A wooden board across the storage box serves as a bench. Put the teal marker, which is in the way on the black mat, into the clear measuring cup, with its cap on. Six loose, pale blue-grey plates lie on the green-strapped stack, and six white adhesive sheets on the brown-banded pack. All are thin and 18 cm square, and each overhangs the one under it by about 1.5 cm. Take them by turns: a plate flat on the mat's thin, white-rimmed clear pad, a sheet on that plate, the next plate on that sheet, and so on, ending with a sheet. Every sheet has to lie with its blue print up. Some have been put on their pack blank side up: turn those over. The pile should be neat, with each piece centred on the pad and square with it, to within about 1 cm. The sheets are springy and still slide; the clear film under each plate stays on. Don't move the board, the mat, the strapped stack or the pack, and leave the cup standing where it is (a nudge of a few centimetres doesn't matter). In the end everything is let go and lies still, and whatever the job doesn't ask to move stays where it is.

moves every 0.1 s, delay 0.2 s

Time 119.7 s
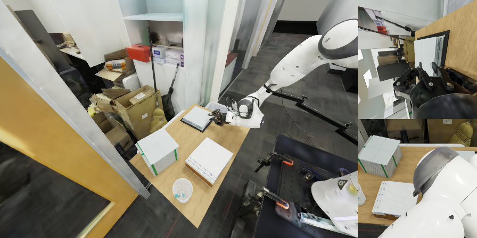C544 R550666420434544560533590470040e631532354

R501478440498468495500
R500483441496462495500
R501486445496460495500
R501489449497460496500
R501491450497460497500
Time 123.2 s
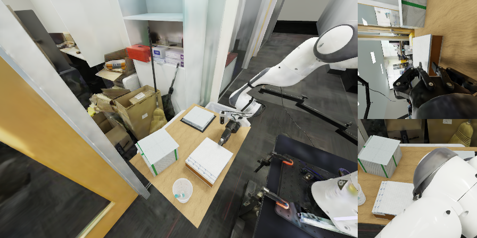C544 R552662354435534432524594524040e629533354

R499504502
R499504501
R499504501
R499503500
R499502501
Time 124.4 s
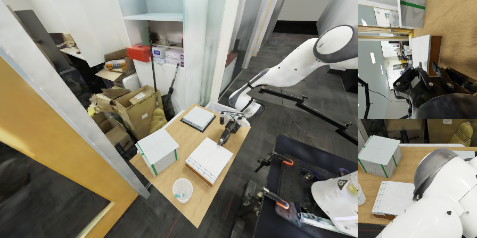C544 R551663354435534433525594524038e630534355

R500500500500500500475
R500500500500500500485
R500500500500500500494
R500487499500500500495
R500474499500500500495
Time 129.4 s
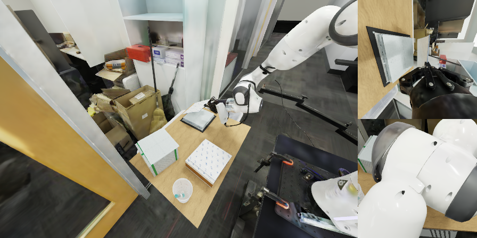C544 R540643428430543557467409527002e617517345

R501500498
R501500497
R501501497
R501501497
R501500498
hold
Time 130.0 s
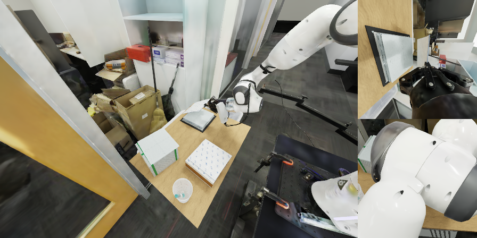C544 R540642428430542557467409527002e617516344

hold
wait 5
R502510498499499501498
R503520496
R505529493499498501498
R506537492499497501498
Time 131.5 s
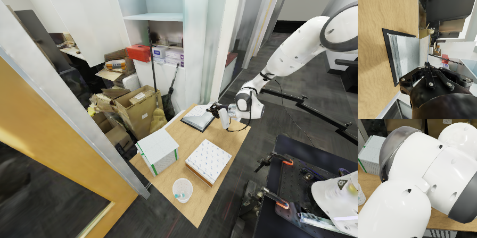C544 R544653424430543557468410529002e617521347

R499516499501497500498
R497510501501497499498
R496507502502497499498
R496507502502497499498
R496507502501497499498
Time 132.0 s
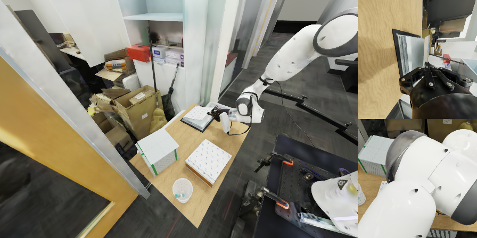C544 R546658423430543557469410529002e617524349

R497507502501497500498
R497507503
R498505502
R498503501
hold
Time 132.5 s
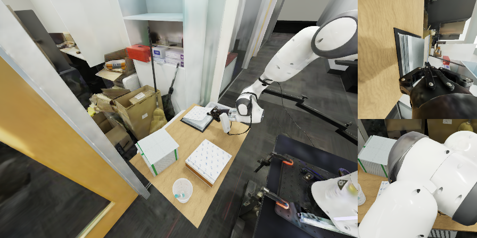C544 R545660423428542555467409527002e618526350

hold
R500498499
R501498499
hold
hold
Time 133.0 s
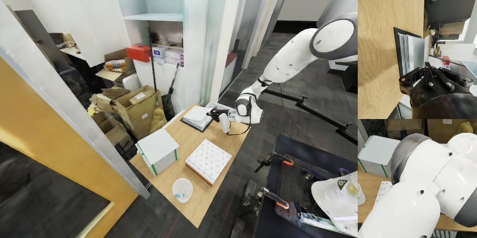C544 R545660423428542555468409527002e618527350

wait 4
R500498500500500499538
R499497500500500499538
R499503500500500499534
R500509499499500499524
R508511493499500500514
R515513487
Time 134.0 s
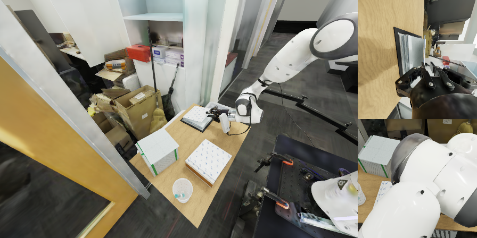C544 R545660423428542555468409527030e618527350

R515502481
R511487478
R489476471493499504500
R468467464486497508500
R459469463472495514500
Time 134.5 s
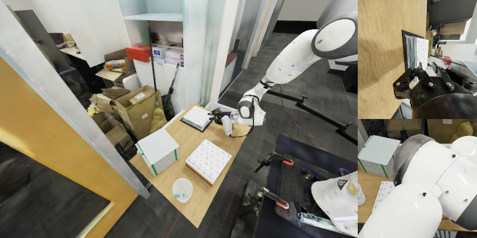C544 R548662419428543554467410528040e620526350

R459476464461493516500e513488497
R469483472456495515500
R484491486464499510500
R487497491464502509500
R489502493471502506500
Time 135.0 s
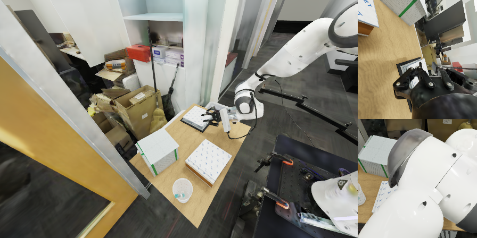C544 R533652405416545530478421557040e623521348

R483503489466501505500
R484505492471502503500
R479505490465502504500
R482505493471502503500
R479505491465501502500
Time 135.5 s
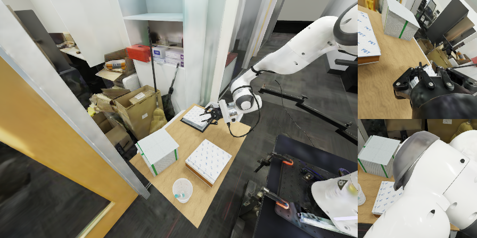C544 R529649401412546511482445582040e625522349

R482505493470501501500
R476503488461501500500
R472502485457500499500
R475504486462500497500
R473505485458499495500
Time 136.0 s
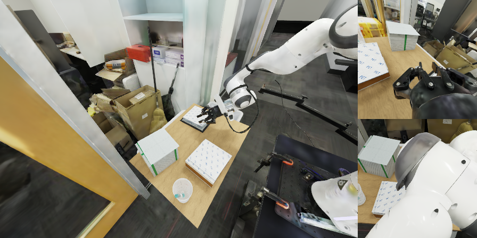C544 R523648397411545493482480596040e624524350

R470505482452498491500
R468504480446496488500
R464505479443498482500
R462506478441500478500
R457506474439506472500
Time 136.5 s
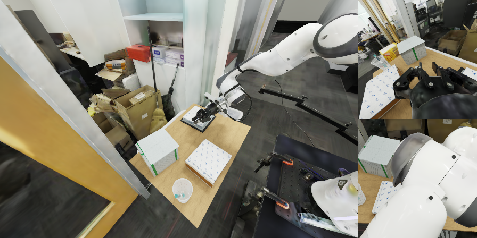C544 R514645390415540466480536591040e617529351

R453506472439511467500
R443508464443514465500
R435508457448516466500e458519486
R435512457464512476500e461520486
R437516461479508486500
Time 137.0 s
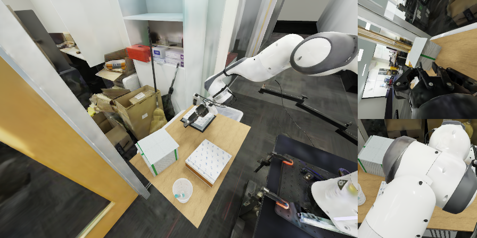C544 R498645379423535447510589544040e605538349

R450518473489506493500
R462518483493505496500
R476514495495505498500
R485510502496504499500
R490507505497504499500
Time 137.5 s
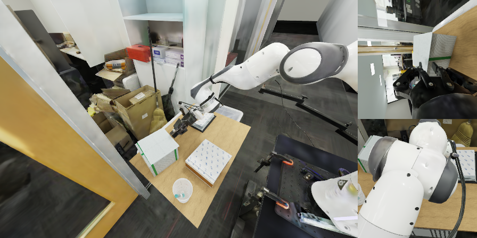C544 R481648365426535443526594524040e595542345

R491505504497504499500
R491504502497504499500
R492505502497503499500
R493505500498502499500
R494505499
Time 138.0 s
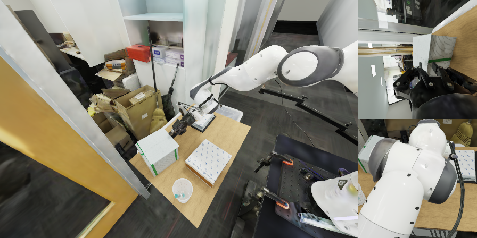C544 R479649366424535444527594522040e594544345

R496504499
R498502500
hold
R502500501
R502499501
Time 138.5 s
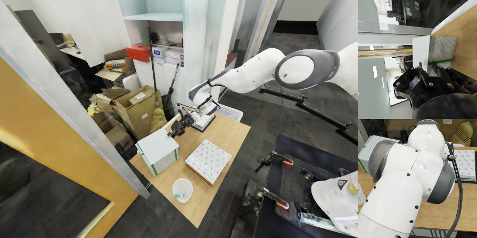C544 R477651365424534445528594520040e593546345

R502499500
R502499499
R501499499
R501498498
R501498498
R501498498
R501498498500500500460
R501497499500500500460
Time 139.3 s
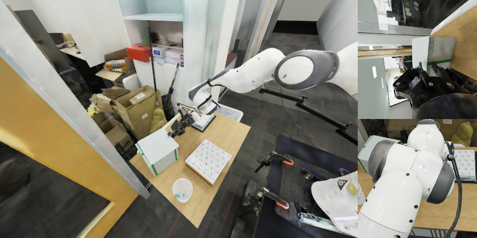C544 R477651366424535445528594520040e592546344

R501497499500500500464
R502497499500500500474
R502497499500500500485
R502498498500500500493
R503485498500500500493
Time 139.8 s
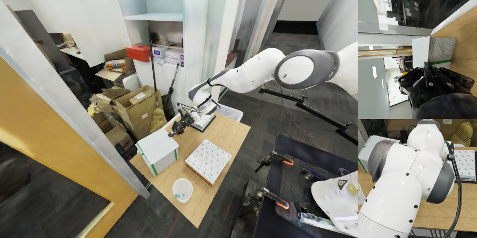C544 R477650366424534445528594520007e593545344

R503471499500500500494
R514453509
R527440520500502499494
R548442536500511496495
R566448547500519494495
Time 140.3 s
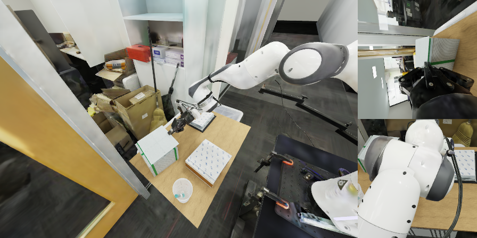C544 R477643367423535446528594521005e594539344

R574464549500529492496
R575476545500536490496
R571487539501539491496
R567494533502539491496
R563499532502539493496
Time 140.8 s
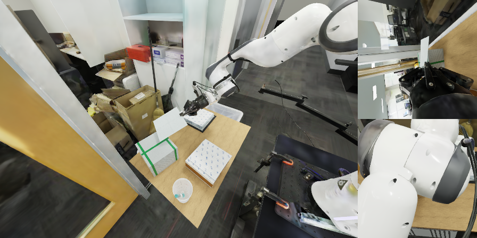C544 R498627390412540474540591508003e607518341

R561503533502539495496
R558509536503539498496
R557514539503539500496e522496504
R557525543503537502496e520509514
R558535547504535503496
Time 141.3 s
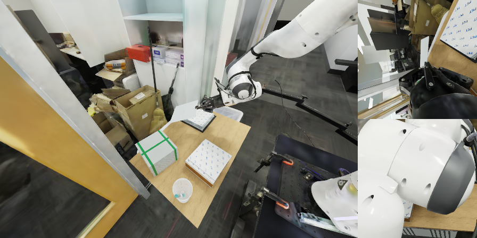C544 R523629406415546525544589485003e615506336

R548546543504524503496
R537555539504514503496
R520553528503506503496
R506547523502503502496
R494531517502501502496e507536523
